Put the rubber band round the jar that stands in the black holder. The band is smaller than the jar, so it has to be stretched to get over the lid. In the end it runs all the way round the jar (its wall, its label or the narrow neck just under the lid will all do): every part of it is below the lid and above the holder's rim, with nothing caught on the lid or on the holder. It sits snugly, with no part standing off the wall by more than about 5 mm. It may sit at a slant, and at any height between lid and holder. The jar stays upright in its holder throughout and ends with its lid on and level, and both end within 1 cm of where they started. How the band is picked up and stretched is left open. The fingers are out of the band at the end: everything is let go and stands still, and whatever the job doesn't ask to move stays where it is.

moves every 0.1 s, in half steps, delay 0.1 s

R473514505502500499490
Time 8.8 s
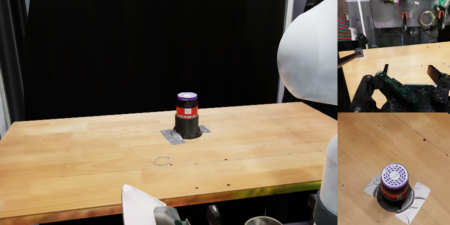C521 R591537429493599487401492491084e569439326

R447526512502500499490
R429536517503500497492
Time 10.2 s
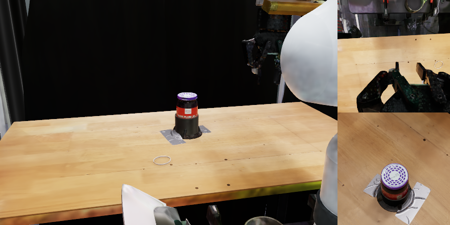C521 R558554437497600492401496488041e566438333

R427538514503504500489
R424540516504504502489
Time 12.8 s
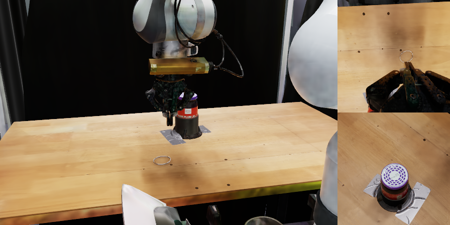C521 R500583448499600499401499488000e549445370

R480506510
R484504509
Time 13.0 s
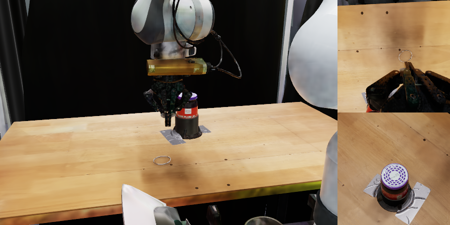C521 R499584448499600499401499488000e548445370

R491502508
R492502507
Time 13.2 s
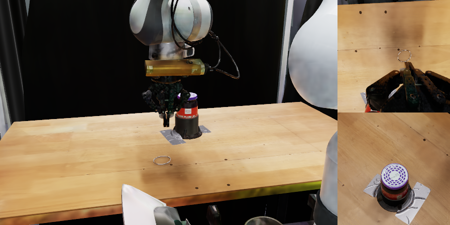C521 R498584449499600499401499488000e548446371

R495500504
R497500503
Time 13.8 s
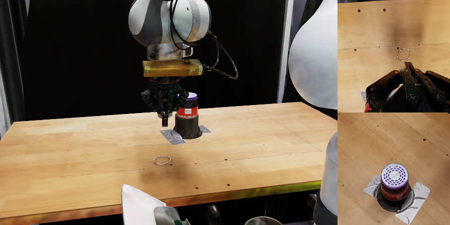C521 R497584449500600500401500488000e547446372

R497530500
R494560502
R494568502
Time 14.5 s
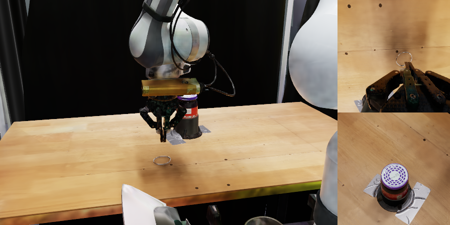C521 R495597449499600500401499488000e544451380

R498558510
R499550511
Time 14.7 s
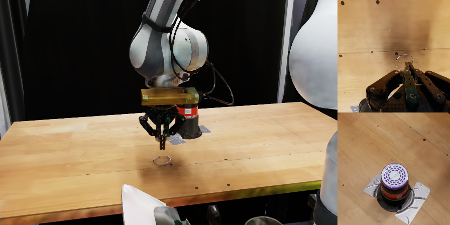C521 R495601449499600499401499488000e543453383

R501542510
R502528509
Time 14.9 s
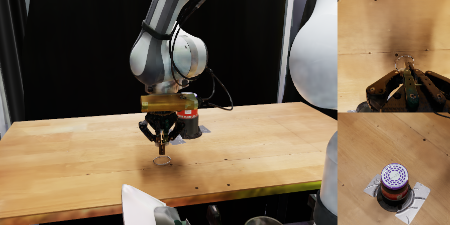C521 R495606449499600499401499488000e541456386

R504522507
R504518507
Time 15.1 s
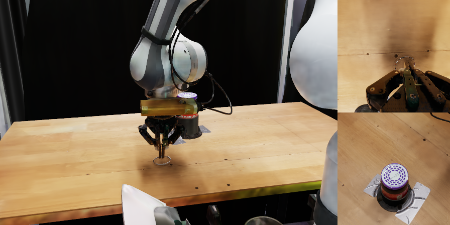C521 R494609450499600499401499488000e540457387

R505518506
R505520506
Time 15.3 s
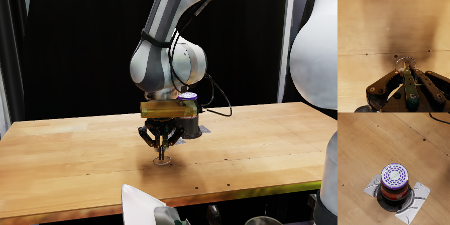C521 R494610450499600499401499488000e540458388

R507520505
R507522505
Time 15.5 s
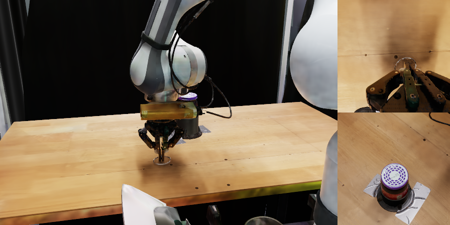C521 R494611450499600499401499488000e540459389

R507516505
R507510505
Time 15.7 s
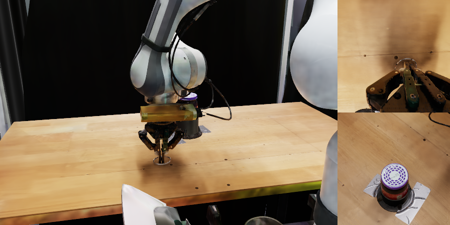C521 R494612450499600499401499488000e539460389

R507510505
R505510503
R507510502
R507510502
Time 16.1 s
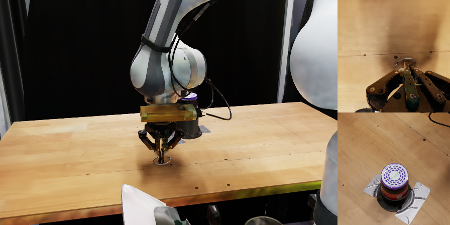C521 R494612450499600500401499488000e539460389

R507510502
R507510502
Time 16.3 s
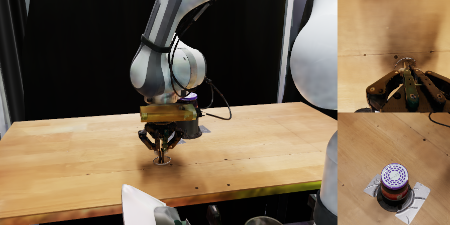C521 R494612450499600500401499488000e539460389

R507510502
R507510502
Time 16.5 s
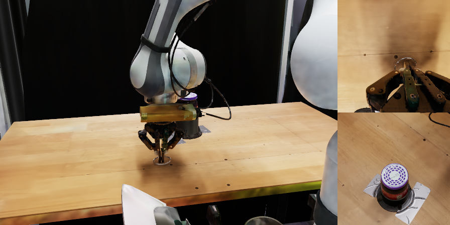C521 R494612450499600500401499488000e539460389

R507510502
R507510502
R506510500
R506500500
R506488500
R507488499
R506488498
R504488499
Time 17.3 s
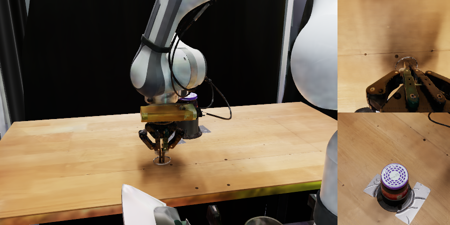C521 R494612451499600500401499488000e539460389

R503488497
R503488497
R503488497
R503488497
R502490496
R502490496
R502490496
R502490496
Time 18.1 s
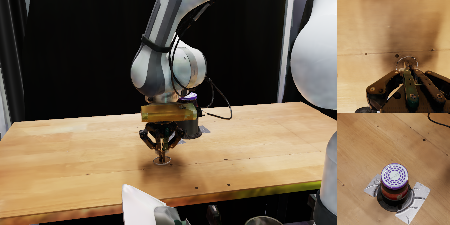C521 R495612451500600500401500489000e539460389

R502494496
R502496496
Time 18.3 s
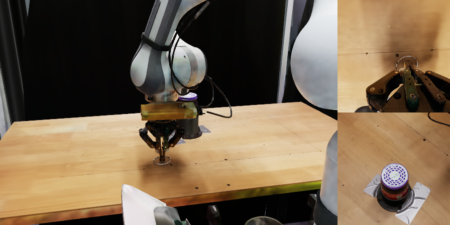C521 R495611451500600500401500489000e539459389

R500500494
R500502494
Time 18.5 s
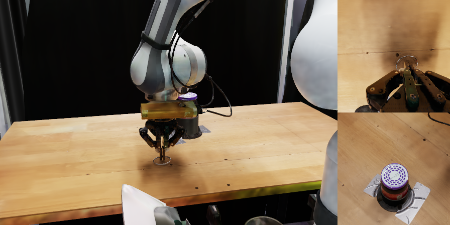C521 R495610451500600500401500489000e539459388

R500502494
R499502496
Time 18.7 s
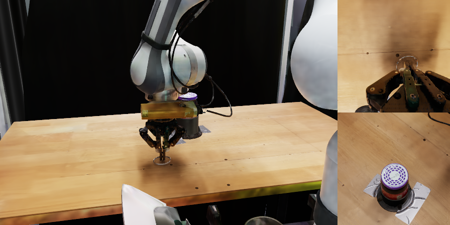C521 R495611451500600500401500488000e539459388

hold
hold
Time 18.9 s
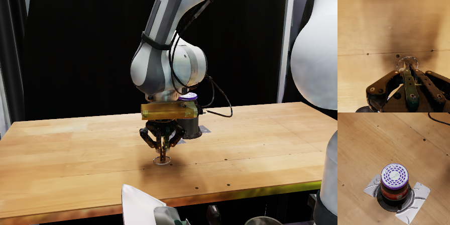C521 R495611450500600500401500488000e539459388

R497502500
R498506501
R498508501
R498512501
R498510501
R498510504
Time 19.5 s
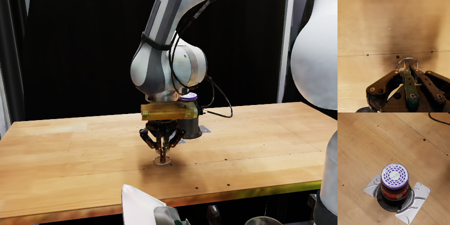C521 R495611450500600499401500488000e539459388

R497510505
R497508505
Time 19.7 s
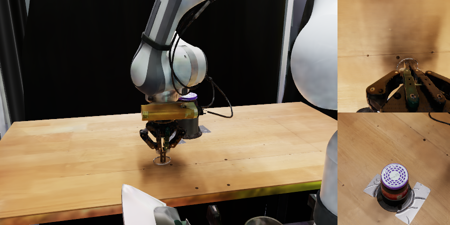C521 R495611450500600499401500488000e539459388

R497508505
R497508505
R497508505
R497508505
R497508505
R498508504
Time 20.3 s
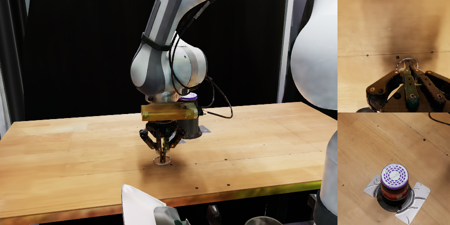C521 R495611450500600499401500488000e539459389

R498504504
R500502506
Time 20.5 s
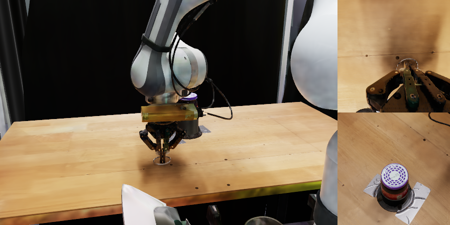C521 R495612450500600500401500488000e539459389

R500502506
R501502504
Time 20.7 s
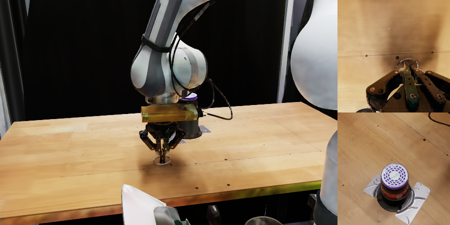C521 R495612450500600500401500488000e539459389

R501500504
R500500503
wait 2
R505502496
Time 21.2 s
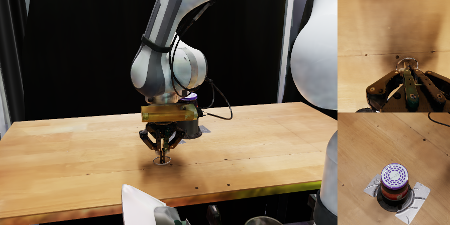C521 R495612450500600500401499488000e539460389

R509502489
R512502484
R516502478
R517502477
R520502472
R523504466
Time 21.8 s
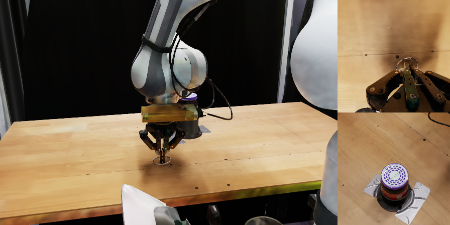C521 R495612450499600500401499488000e539460389

R525504465
R525504465
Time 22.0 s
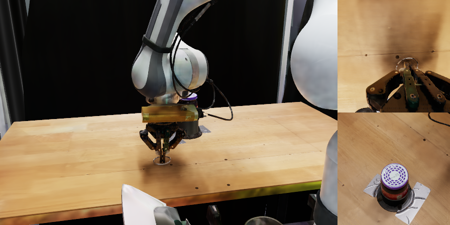C521 R495612450499600501401499488000e539459389

R523504466
R520504469
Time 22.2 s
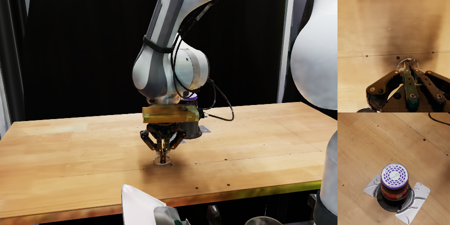C521 R495612450499600501401499488000e539459389

R520504472
R517504474
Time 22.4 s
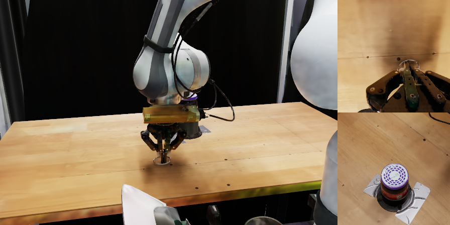C521 R496612449499600501401499488000e539459388

R514504480
R509504486
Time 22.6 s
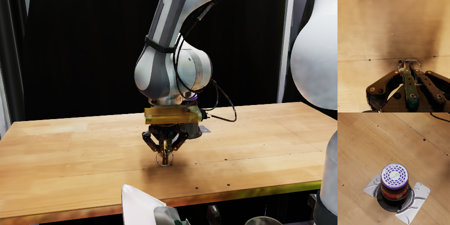C521 R497612447499600501401499488000e540458388

R506504492
R503504495
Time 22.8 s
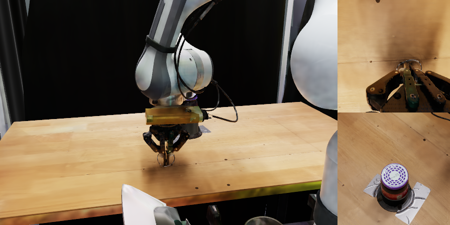C521 R498612446499600500401499488000e540458387

R502504496
R502504496
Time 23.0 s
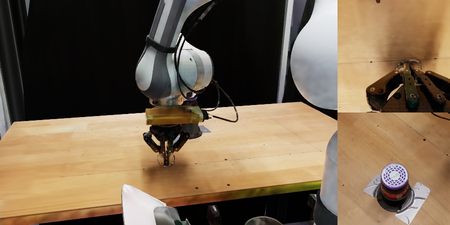C521 R498612446499600500401499488000e540458387

R502504496
R502504496
R502504496
R502504496
R502504496
R502504496
R502504496
R502504496499500498534
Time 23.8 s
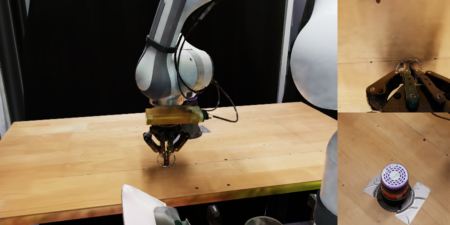C521 R498612446499600500401499488000e540458387

R502504496499500498534
R502504496499500498532
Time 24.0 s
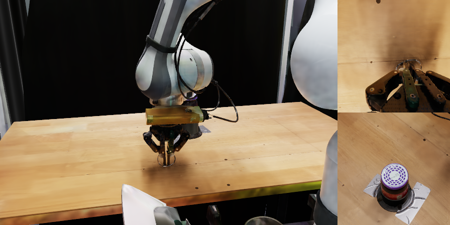C521 R498612446499600500401499488003e540458387

R502504499499500498524
R503504500500500497516
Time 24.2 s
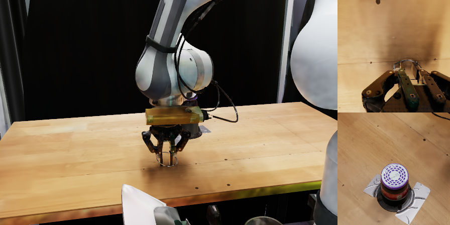C521 R498612446499600500401499488023e540458387

R501502502500500497508
R501500504
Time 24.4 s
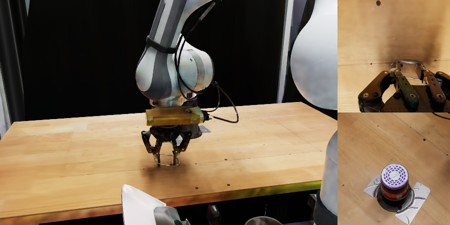C521 R498612445499600500401499488035e540458387

R500500506
R500500506
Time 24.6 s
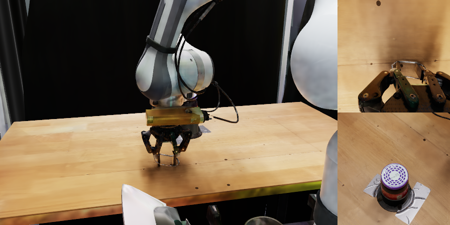C521 R498612445499600500401499488035e540458387

R500500506
R500500506
R500500506
R500500506
R500500506
R500500506
R500500506
R500500506
R500500506
R500500506
R500500506
R500500506
R500500506
R500500506
R500500506
R500500506
R500500506
R500486506500500497524
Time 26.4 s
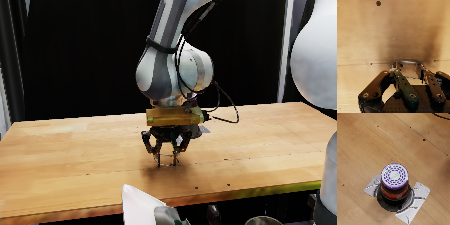C521 R498612445499600500401499488035e540458387

R500474506500500497524
R502448509502500499540
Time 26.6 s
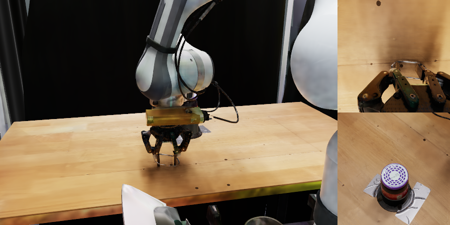C521 R498613445500600500401500488042e540458387

R498420515503500500532
R509398540508500501529
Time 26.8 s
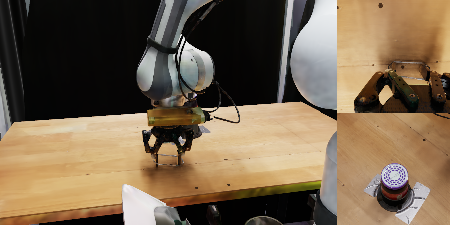C521 R499612445500600499401500488058e540457387

R519386561513500499521
R532388579517500498514
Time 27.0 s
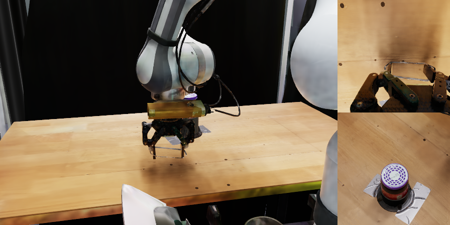C521 R500607447500600501401500488074e542455384

R541396589520500498506
R544404599523498499500
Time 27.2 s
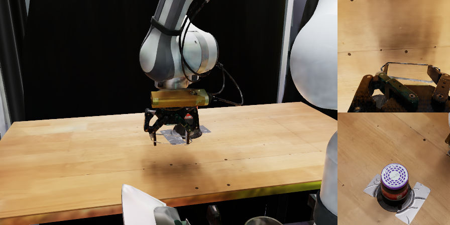C521 R502600453500600505401500489083e544452381

R546408604524498497500
R542408612524498497500
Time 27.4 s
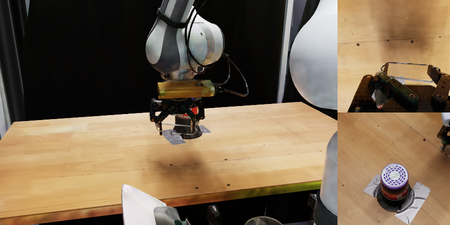C521 R505596457500600508401501490083e546451380

R539406617526498499500
R532412613526498499500
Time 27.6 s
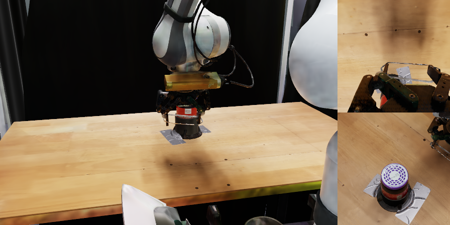C521 R511590465501599514401502490083e548449378

R524422604523498499500
R515432590520496498500
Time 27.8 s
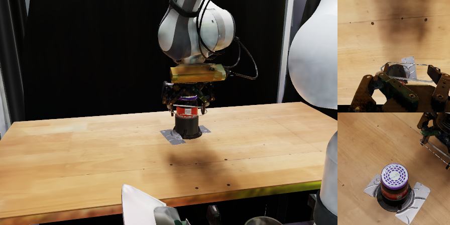C521 R514587470501598518400503490083e549449378

R506444574516496500500
R498452568513496499500
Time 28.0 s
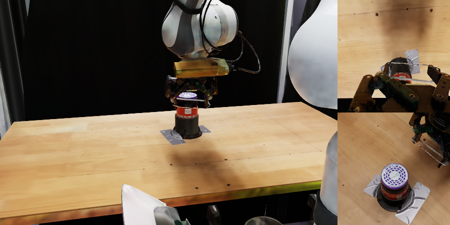C521 R517583477501598522400503491083e550449378

R494460563513496499500
R490466562510498499500
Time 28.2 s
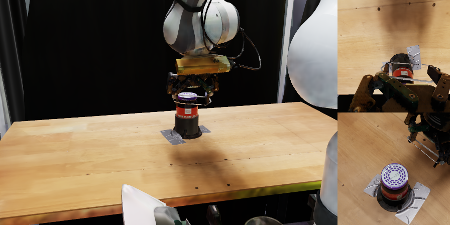C521 R518581479501597523401503490083e550449378

R489470557510498499500
R488474556507498499500
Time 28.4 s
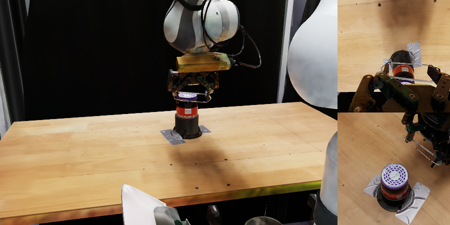C521 R518580481501597525401503491083e550449378

R489476555507498499500
R491478553506498498500
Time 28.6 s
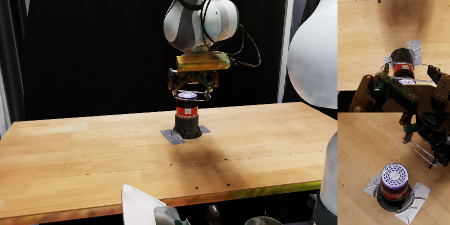C521 R518579483501597525400503491083e550449379

R490478552506498498500
R490478546506498498500
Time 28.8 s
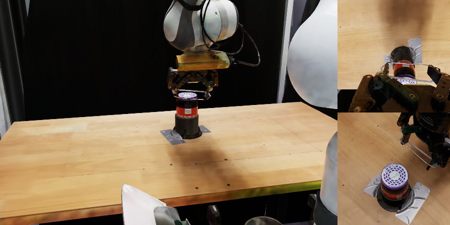C521 R518579485501597526400503491083e550450380

R490478540
R491478535
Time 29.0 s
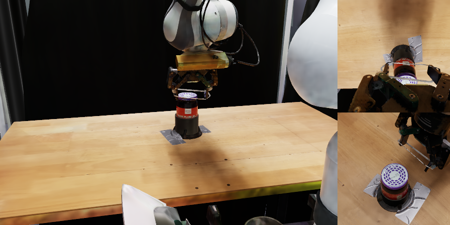C521 R518579486501596526400503491083e550450380

R491478532
R491478529
